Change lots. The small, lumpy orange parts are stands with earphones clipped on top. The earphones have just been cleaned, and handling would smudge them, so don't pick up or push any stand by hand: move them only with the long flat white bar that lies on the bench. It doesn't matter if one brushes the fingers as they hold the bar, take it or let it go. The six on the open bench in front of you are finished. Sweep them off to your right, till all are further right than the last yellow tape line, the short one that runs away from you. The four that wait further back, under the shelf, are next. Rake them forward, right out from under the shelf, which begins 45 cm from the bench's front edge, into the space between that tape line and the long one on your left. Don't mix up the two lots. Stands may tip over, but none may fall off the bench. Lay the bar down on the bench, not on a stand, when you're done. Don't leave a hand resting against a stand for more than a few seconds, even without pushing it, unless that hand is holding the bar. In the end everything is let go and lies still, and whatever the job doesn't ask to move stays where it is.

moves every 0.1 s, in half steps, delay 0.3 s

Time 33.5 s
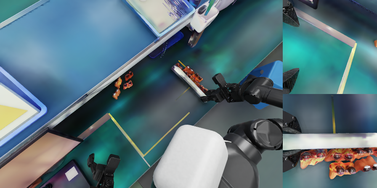C573 R602748322467592520574512566038e658624264 L442732232473582551585545474093e448646127

R534502525
R532502523
R531502525
R533502526
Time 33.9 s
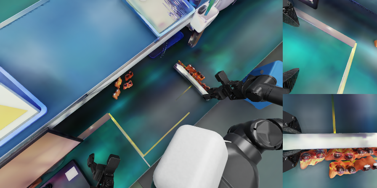C573 R606748325467592520574512566039e658624265 L442732232473582551585545474093e448646127

R533502526
R531502525
R530502524
R530500527
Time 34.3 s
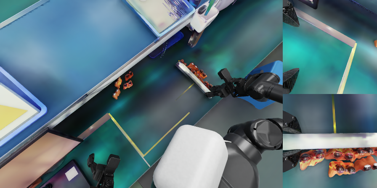C573 R611748329467592520574512566038e658624266 L442732232473582551585545474093e448646127

R530500527
R527500524
R520500520
R520500520
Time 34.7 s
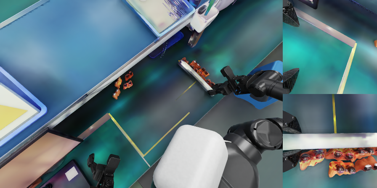C573 R616748332468593520574512566038e658624267 L442732232473582551585545474093e448646127

R519500518
R519500518
R517500517
R517498515
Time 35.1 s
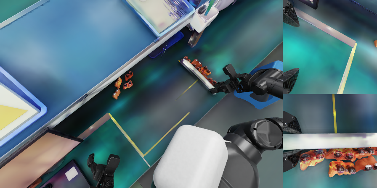C573 R618748335468593520574512566038e658624268 L442732232473582551585545474093e448646127

R517498517
R514500515
R509500511
R509500511
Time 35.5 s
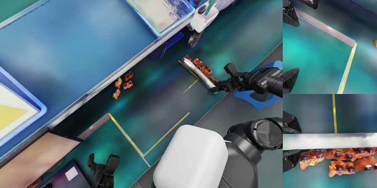C573 R621748337468593520575511566038e658624269 L442732232473582551585545474093e448646127

R510500510
R500492503500502497500
R490484493498502496500
R490486493
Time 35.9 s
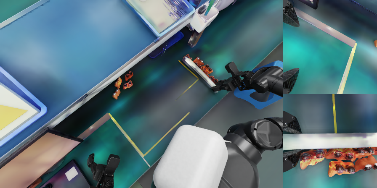C573 R622748338468593520575511566038e658624269 L442732232473582551585545474093e448646127

R496494499
hold
hold
hold
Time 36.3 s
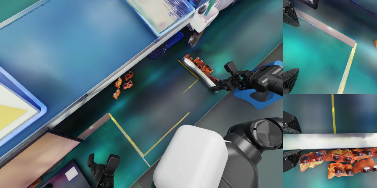C573 R620746337470593520575511565038e658624269 L442732232473582551585545474093e448646127

hold
R498488499500500500490
R496478495
R494472495502500501490
R492472494
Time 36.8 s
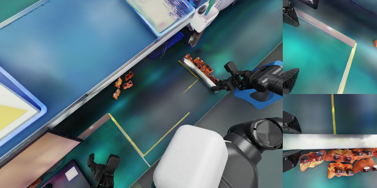C573 R620746337470593519575511565038e658623268 L442732232473582551585545474093e448646127

R492470494502500504490
R491470496
R494472495
R489472495503500502490
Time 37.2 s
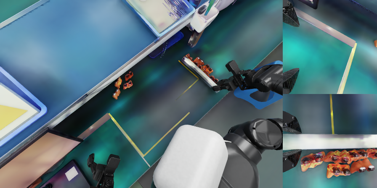C573 R619740335469593520575511565038e658621265 L442732232473582551585545474093e448646127

R495480496
R500492497
hold
hold
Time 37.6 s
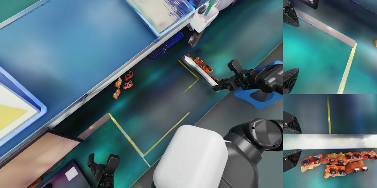C573 R618735334468592522575511565038e659619261 L442732232473582551585545474093e448646127

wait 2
R492502497500498500490e501506498
R474506491502492501490e501520491
R448510487506484502490e500542483
R418512487511480505490e499562474
R388508491514476508490e494580474
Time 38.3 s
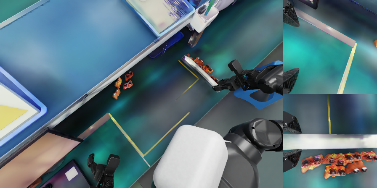C573 R616735334468592521573510567038e659622259 L442732232473582551585545474093e448646127

R367498500517472510490e486596478
R349482514525470513490e477604481
R340464527531472512490e468608489
R341448533532476513490e461604499
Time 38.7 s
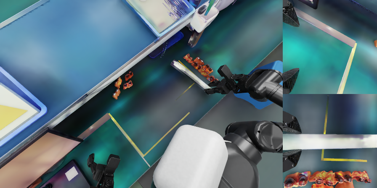C573 R598737331462589523560505580038e657635255 L442732232473582551585545474093e448646127

R348432540534480515490e456596506
R371428538531486512490e457580511
R398436528523490512490e463560513
R437456519516494509490e477536508
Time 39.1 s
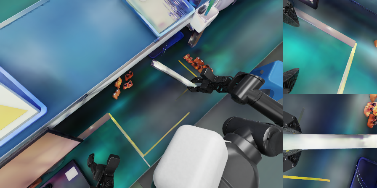C573 R569729338451580535546489588038e651654253 L442732232473582551585545474093e448646127

R473482507505498504490e489516505
R492496501
R496496502
R497498500
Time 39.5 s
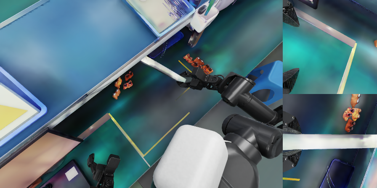C573 R555720342445573541543482589038e646663254 L442732232473582551585545474093e448646127

R497498500
R497498500
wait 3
R496500505e499502502
R488504516505500504490e493510507
R478510534508500506490e483520513
R468518548507500507490e474532523
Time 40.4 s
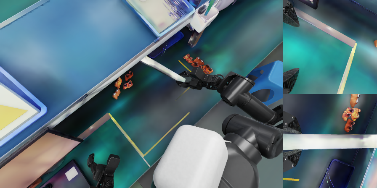C573 R554720342445573541543482589038e645665256 L442732232473582551585545474093e448646127

R454520560509500509490e464540533
R438524569513498509490e455544542
R423526573516494509490e448546549
R410528570517490507490e440544555
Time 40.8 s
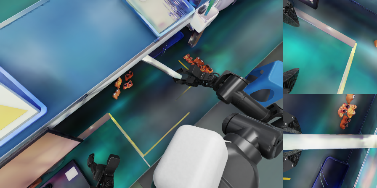C573 R548722351441567545543479588038e640669260 L442732232473582551585545474093e448646127

R395528567521486505490e433540562
R382526561523482502490e425534569
R374524555526478499490e420526573
R367516547528474495490e417516578
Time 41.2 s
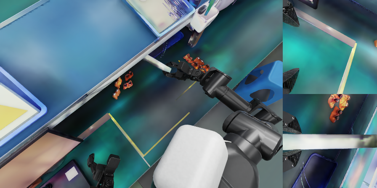C573 R530727366434557550538469587038e629678271 L442732232473582551585545474093e448646127

R369512538530470492490e417506578
R373508532534466487490e417496578
R384508527534466483490e419486577
R396506524536466481490e423476573
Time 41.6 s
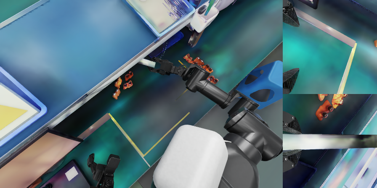C573 R504730375426548547521450584038e613681285 L442732232473582551585545474093e448646127

R414502524536466481490e429470567
R434502526534468477490e437464560
R453502530532472476490e443462555
R468500531528474478490e452460546
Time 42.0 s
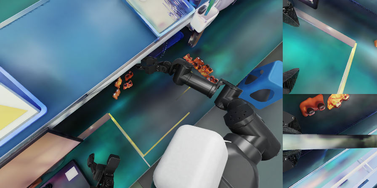C573 R482732379421546539493429570038e598678299 L442732232473582551585545474093e448646127

R482500532524478480490e460464538
R493500530520484482490e469470529
R498500523515490486490e479476519
R498500513509494491490e489486512
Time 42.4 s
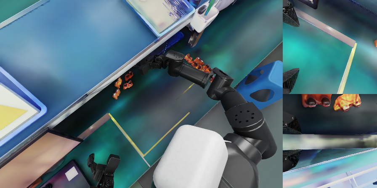C573 R474732384421551534470419551038e588671309 L442732232473582551585545474093e448646127

R500500507e494494505
hold
hold
hold
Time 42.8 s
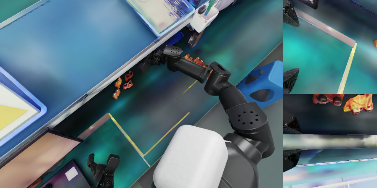C573 R474732387423554533462418543038e585667312 L442732232473582551585545474093e448646127

hold
R500512500500500500505
R500524500
R498530499
R497530500
R497528500
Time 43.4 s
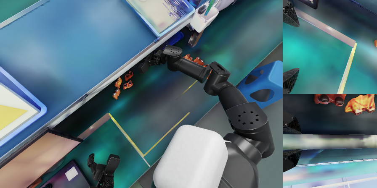C573 R474734387423554533462418543038e583668312 L442732232473582551585545474093e448646127

R497530500
R499530502
R500524500
R506518495
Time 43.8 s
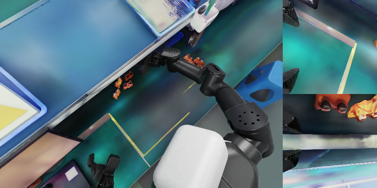C573 R474740388423554533462418543038e579668311 L442732232473582551585545474093e448646127

R511516485
R511516485
R518510486497500498500
R518502481494500495500
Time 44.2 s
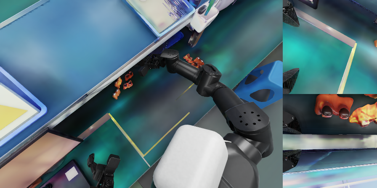C573 R474744386422554533462418543038e577669311 L442732232473582551585545474093e448646127

R521502478492500494500
R520502475492500494500
R520502475492500494500
R520502475492500494500
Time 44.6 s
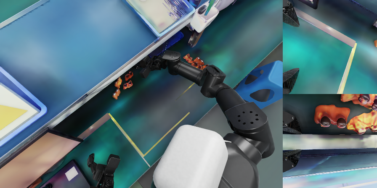C573 R478745383424557531459421546038e583670310 L442732232473582551585545474093e448646127

R518502478492500494500
R518502478492500494500
R519502477493500493500
R520504475493500493500
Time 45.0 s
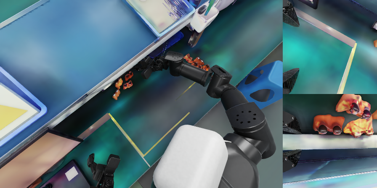C573 R481745378427562528456426550038e589670310 L442732232473582551585545474093e448646127

R522506474492500494500
R523504475492500494500
R523504475492498494500
R518504478492498494500
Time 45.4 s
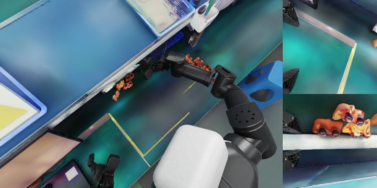C573 R485745374430567525452430553038e594670309 L442732232473582551585545474093e448646127

R520504480493500493500
R521504478493500493500
R522504474492500494500
R523506475490500493500
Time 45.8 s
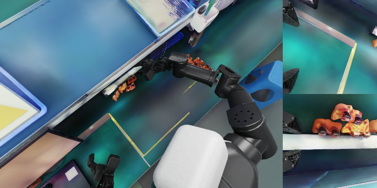C573 R489746369433571521449435556038e598669309 L442732232473582551585545474093e448646127

R523508472491500491500
R523506475493500493500
R522508474492498494500
R522508476492500494500
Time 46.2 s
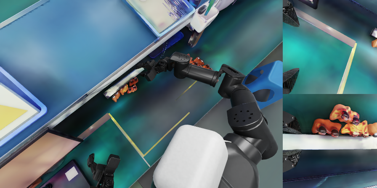C573 R492745365436575517446441560038e602668309 L442732232473582551585545474093e448646127

R522506476491500491500
R523506472491500491500
R522506474491500491500
R524506473491500491500
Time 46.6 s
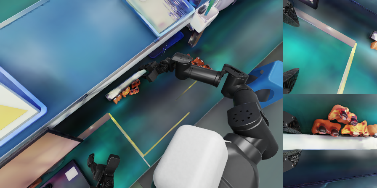C573 R496746361439578513444446563038e605667308 L442732232473582551585545474093e448646127

R524506473492500494500
R522506476492500494500
R522506476493500493500
R520504475493500493500
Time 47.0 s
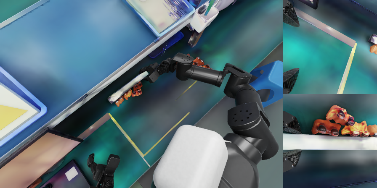C573 R500746356443582508441452565038e608666308 L442732232473582551585545474093e448646127

R523506472490500493500
R523506472490500493500
R523504475491500491500
R523504475491498491500
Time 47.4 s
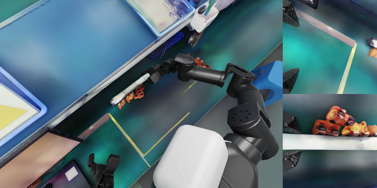C573 R503747351447585504439458568038e610665308 L442732232473582551585545474093e448646127

R521504478492500494500
R522506476492500494500
R524506473491500491500
R524506473491500491500
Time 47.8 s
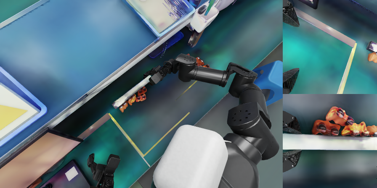C573 R507747347451587500437465570038e612664308 L442732232473582551585545474093e448646127

R523506472491500491500
R524508470491500491500
R525508469490500493500
R524510470490498493500
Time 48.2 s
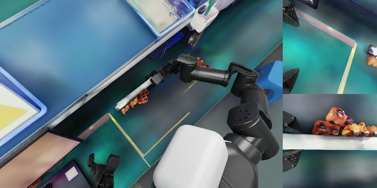C573 R511747343455589495436471571038e614663308 L442732232473582551585545474093e448646127

R525510472491498491500
R525508472491500491500
R525508469491500491500
R524508470490500493500
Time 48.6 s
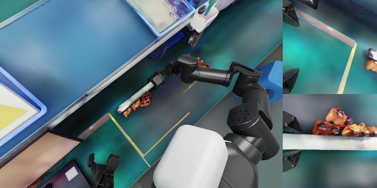C573 R514747339458591491435477572038e615662308 L442732232473582551585545474093e448646127

R523508472490500493500
R522508476493500493500
R521508478493500493500
R519508477492500494500
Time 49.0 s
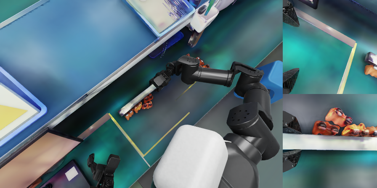C573 R518747334462592486434484574038e616661308 L442732232473582551585545474093e448646127

R516506482494500495500
R510504493494502495500
R507502500494502495500
R501500506495504496500
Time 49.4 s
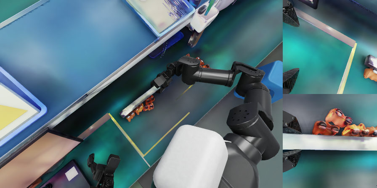C573 R520748332465592483434488574038e617660308 L442732232473582551585545474093e448646127

R497498508495504496500
R495496506495504496500
R496496509
R496498505
